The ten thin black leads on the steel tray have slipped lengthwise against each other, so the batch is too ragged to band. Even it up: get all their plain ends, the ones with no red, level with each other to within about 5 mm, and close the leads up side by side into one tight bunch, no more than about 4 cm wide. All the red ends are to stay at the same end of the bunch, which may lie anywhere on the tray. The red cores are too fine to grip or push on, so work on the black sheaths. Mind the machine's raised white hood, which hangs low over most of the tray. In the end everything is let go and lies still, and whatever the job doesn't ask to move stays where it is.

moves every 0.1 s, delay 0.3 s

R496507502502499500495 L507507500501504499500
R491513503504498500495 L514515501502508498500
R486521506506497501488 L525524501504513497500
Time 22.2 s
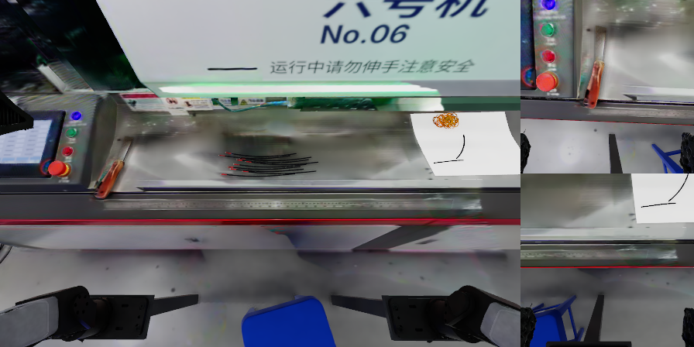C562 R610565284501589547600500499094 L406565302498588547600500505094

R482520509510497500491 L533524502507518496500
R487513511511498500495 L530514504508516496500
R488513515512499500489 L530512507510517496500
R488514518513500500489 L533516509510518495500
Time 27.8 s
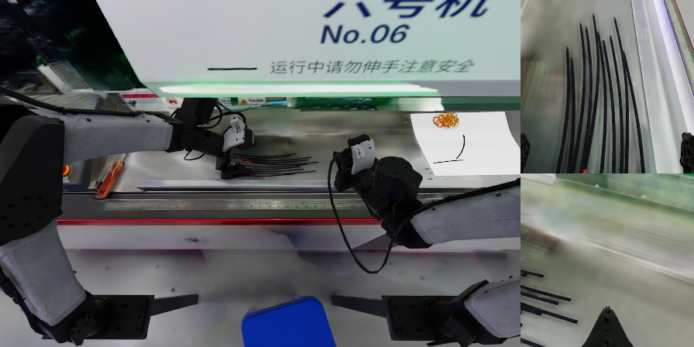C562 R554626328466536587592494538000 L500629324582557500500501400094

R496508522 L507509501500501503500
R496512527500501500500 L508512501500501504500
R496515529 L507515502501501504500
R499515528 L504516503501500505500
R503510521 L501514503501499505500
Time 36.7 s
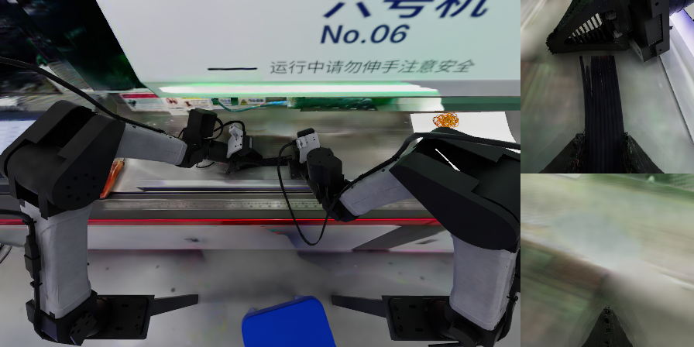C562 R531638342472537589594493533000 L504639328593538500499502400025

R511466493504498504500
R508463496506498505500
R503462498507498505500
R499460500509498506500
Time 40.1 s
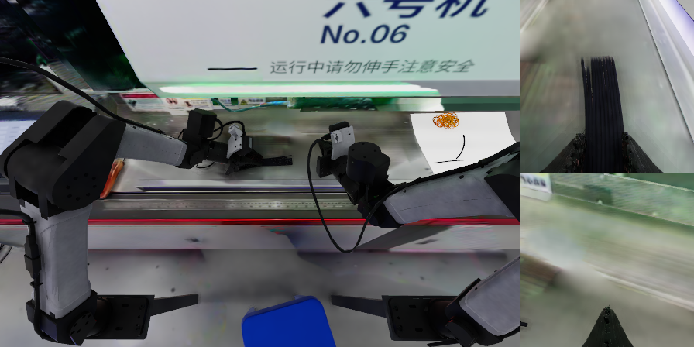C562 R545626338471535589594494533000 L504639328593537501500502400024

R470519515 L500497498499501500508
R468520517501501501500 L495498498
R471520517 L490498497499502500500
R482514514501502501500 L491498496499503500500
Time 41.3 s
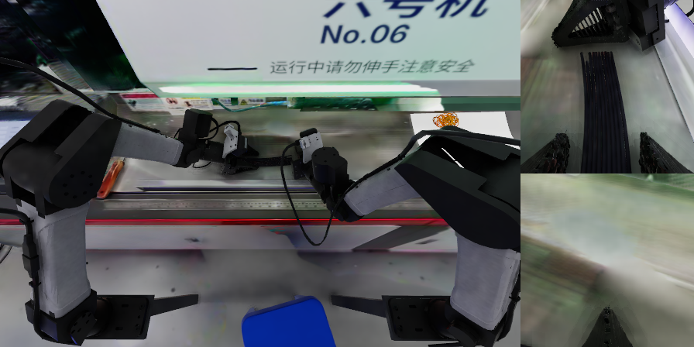C562 R530638342469536588593493536000 L502638328593536500499503400045

R494511503498503499500 L492500498
R493512502497502498500 L492500498
R491512502497502498500 L492500498
R491513501497502498500 L492500498
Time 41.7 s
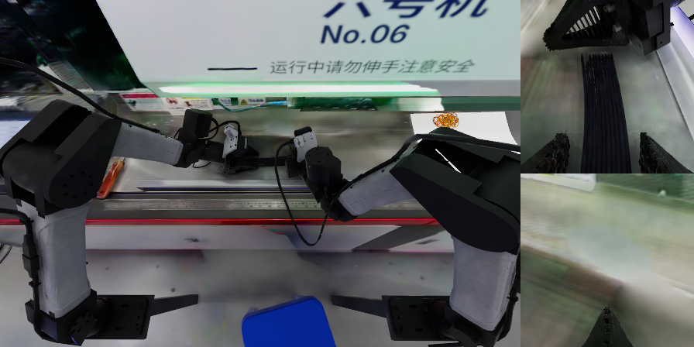C562 R526636343468533589593494535000 L502638328593536500498504400045

R494514501497502498500 L492500498
R497515501496503498500 L492500498
R499515502496503497500 L492500498
R499514502497503498500 L492500498
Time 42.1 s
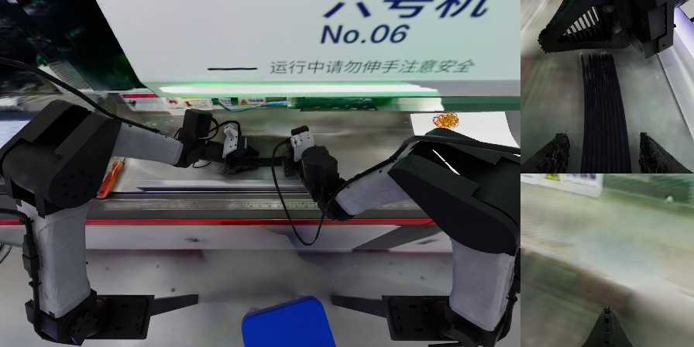C562 R524635343468533589593495536000 L502638328593536500498504400045

R499513502497502498500 L493500498
R499513501497502498500 L492500498
R499511500497502498500 L492500498
R500508500 L492500498
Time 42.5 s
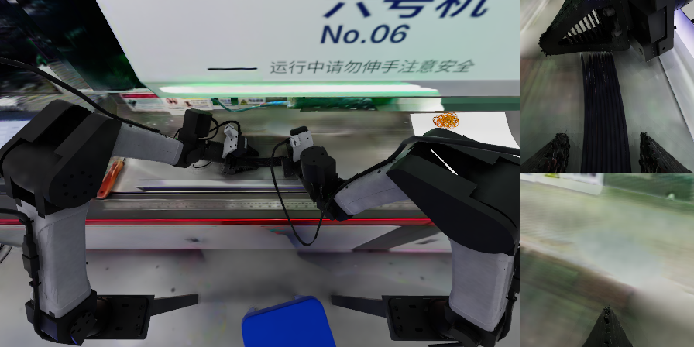C562 R524636343468533589593495535000 L502638328593536500498504400045

R500506500 L492500498
R501506499 L492500498
R502506499 L492500498
R502505498 L492500498
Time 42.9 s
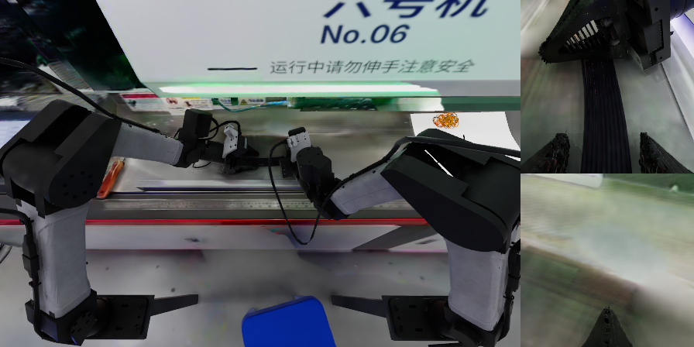C562 R523637344470535589594495534000 L502638328593536500498504400045

R501505498 L492500498
R501505499 L492500498
R501505499 L493500498
R502505499 L493500498
R501505499 L492500498
R501505498 L492500498
R501504499 L494500499
R501504499 L495500499
R501504499 L495500499
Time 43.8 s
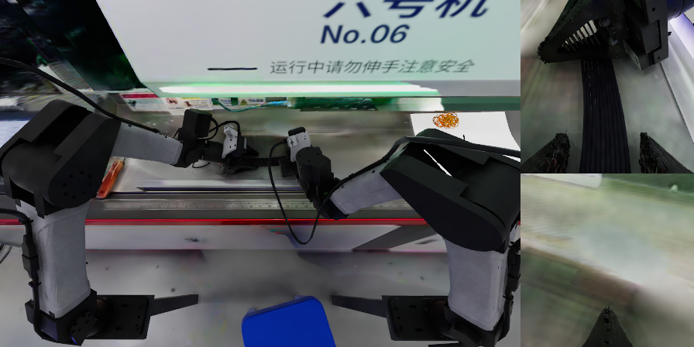C562 R523637344470535589594495533000 L501638328593536499498503400045

R501504498 L495500500
R501504499 L495500500
R501504499 L495500499
R501504499 L495500499
R501504499 L495500499
R501504499 L495500500
R501503499 L495500500
R501503499 L495500499
R501503499 L495500499
R501502499 L495500499
R501502499 L495500499
R501502499 L495500500
R501502499 L495500500
R501502499 L495500499
R501502499 L495500500
R501502499 L495500500
R501502499 L495500500
R498502499 L495500500
R495502499 L495500499
R494502499 L495500500
R494502499 L495500500
R494502499 L495500499
R495502498 L495500500
R495502498 L495500500
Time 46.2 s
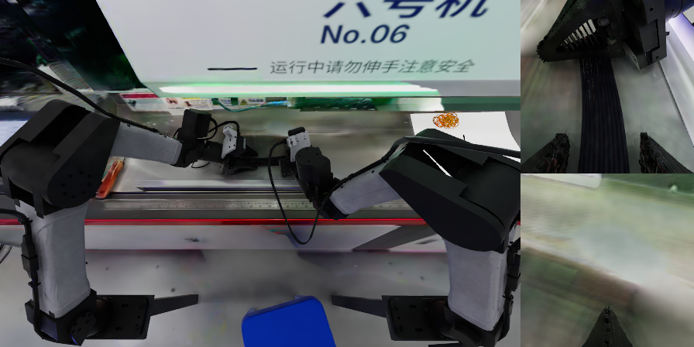C562 R523637344471534589594494533000 L501638328593536499498503400045

R495502498 L495500500
R495502498 L495500500
R495502498 L495500499
R495502498 L495500499
R495502498 L495500500
R495502498 L495500500
R495502498 L495500500
R495502498 L495500499
R495502498 L495500500
R492501498 L495500500
R489501498 L495500500
R488500498 L495500499
R490501497 L495500500
R492501497 L495500500
R493501497 L496500500
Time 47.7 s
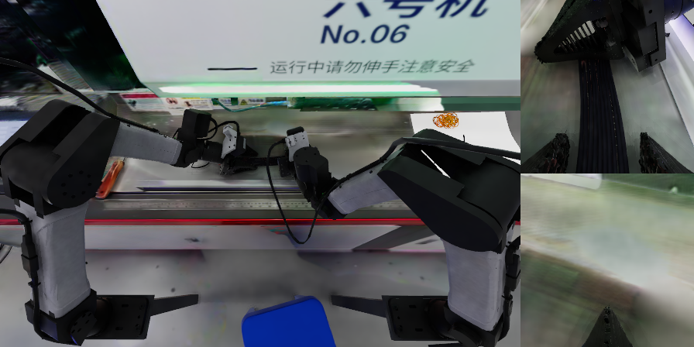C562 R522637344472534590595494532000 L501638328593536499498503400045

R493501497 L496500500
R493501497 L495500500
R494501497 L495500500
R495500498 L495500500
R497501498 L496500500
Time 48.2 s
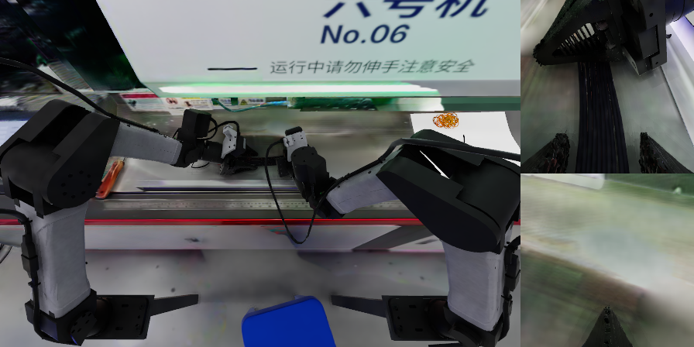C562 R521637344472534590595493532000 L501638328593536499498503400045

R498500499 L496500500
L495500500
L496500500
L496500500
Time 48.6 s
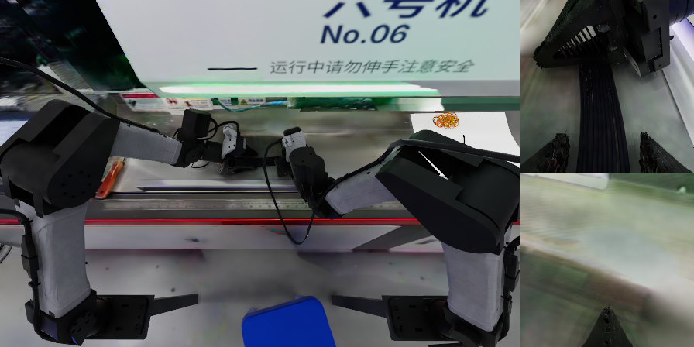C562 R520637344472535590595494532000 L501638328593536499498503400045

L495500500
R505499500 L497498500499500501512
R511499500 L499496500499500501512
R519495499 L499488499499500501508
R527491497 L500480498
R537483493 L499469498
R546476494 L499458499
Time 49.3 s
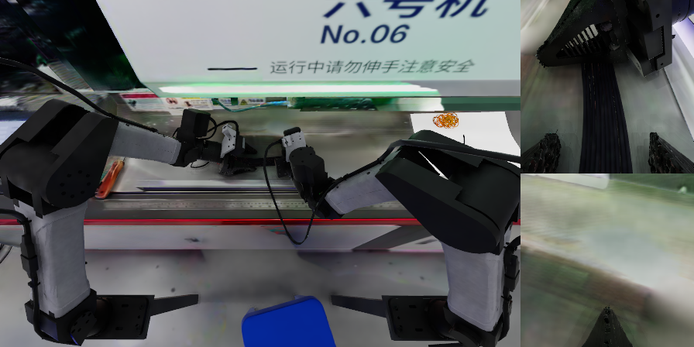C562 R520637343471535589594494533000 L500638328593537500499503400057

R541474499503503500500 L501458501502501498500
R539466501505503500500 L495453501505502496500
R539458500507503501500 L488449502507502494500
R534457501508503502500 L489449504509502492500
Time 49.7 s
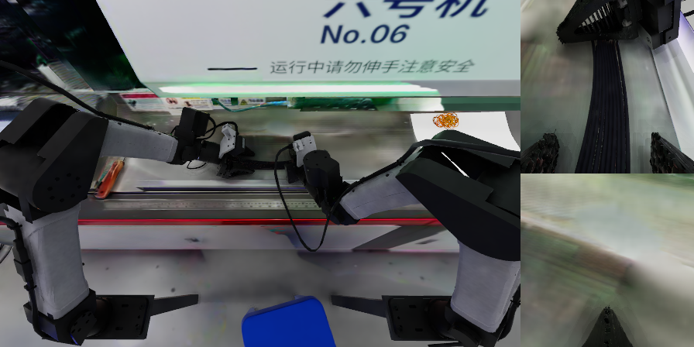C562 R528638338468540586593495536000 L498638326590543499500496400058

R528454505510503504500 L481450505511503491500
R518452505511501505500 L475454501511504490500
R516450506513501506500 L470456497510505490500
R513452508513501506500 L469456496510505489500
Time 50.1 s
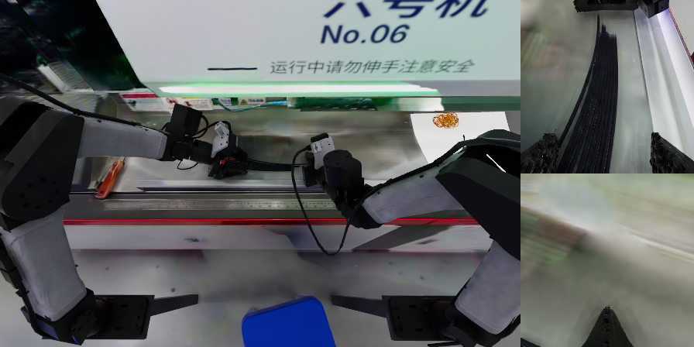C562 R539638335472546584593493535000 L493635324589546499503492400058

R509453512514502506500 L474455496511506488500
R507454515514503506500 L479457496512507488500
R506454515515503506500 L484459497511507488500
R506455515515503506500 L492460499511506489500
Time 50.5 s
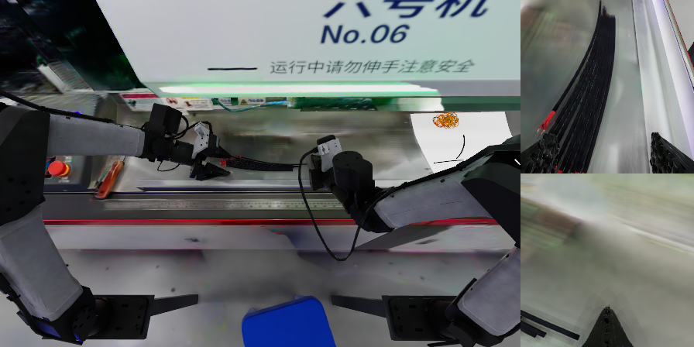C562 R541636332471548583593493537000 L480634322588547501505492400058

R506454516515503507500 L495460501511506489500
R504455516514503507500 L497460502511505488500
R501459515513503507500 L497460505511504488500
R498468511511501506500 L497460507511503488500
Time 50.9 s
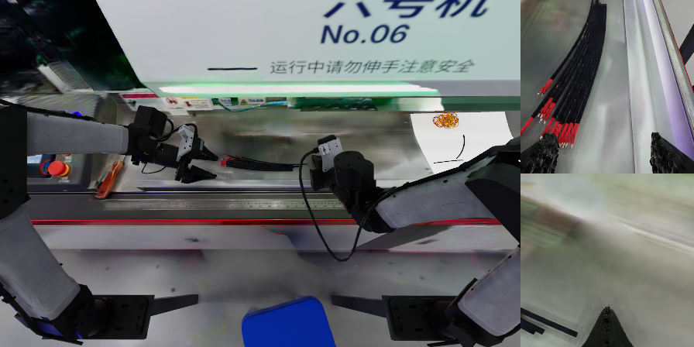C562 R542636332471548583593492537000 L473634320588547499503492400058

R497478508509501505500 L498460507511503488500
R498484506507501504500 L498460507511503488500
R498488505505501504500 L498461507511503489500
R500493503503501502500 L500461508511503489500
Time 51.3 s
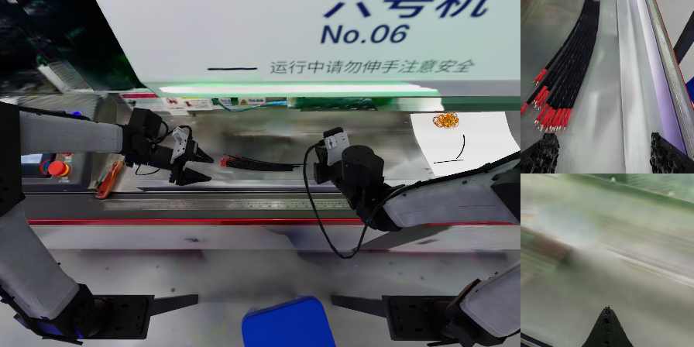C562 R543629334471542586593493535000 L469633318588547498502493400058

R500497502 L503460509511503489500
L506460511511502488500
L507460513511502488500
L507460514511502488500
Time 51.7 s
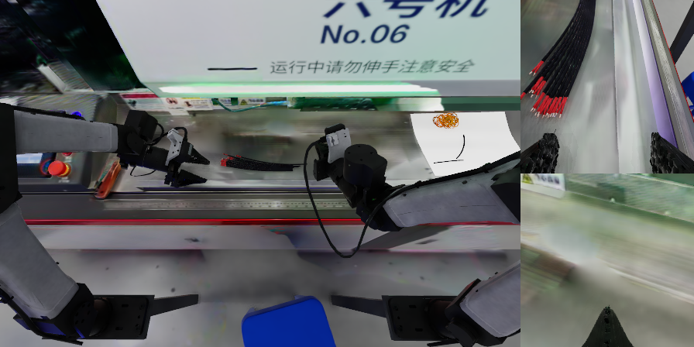C562 R542625335469536588593494535000 L467634317588547497501492400058

L507460514511501489500
L506463513510501490500
L505471512508501491500
L504482510505501493500
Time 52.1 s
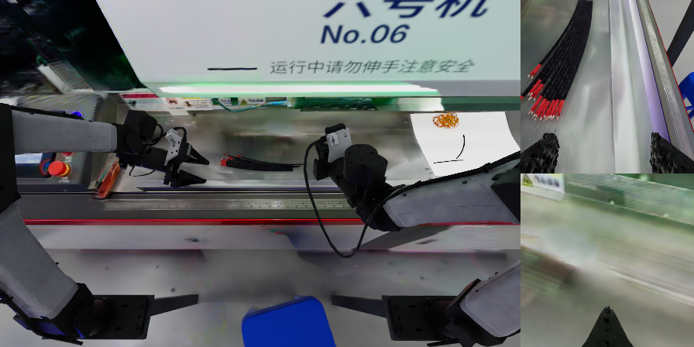C562 R542625336469536588594494535000 L467632316589545497500494400058

L503493505502501496500
L502499502
L501502501
L500503501
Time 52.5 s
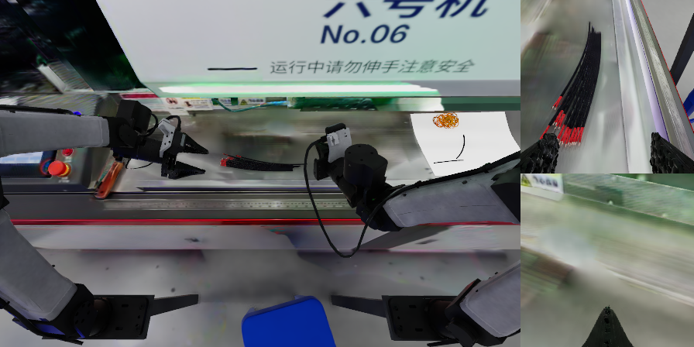C562 R543625336470536588594494534000 L468624319592539499499501400058

L500503501
L500504500
L500504500
L500504499
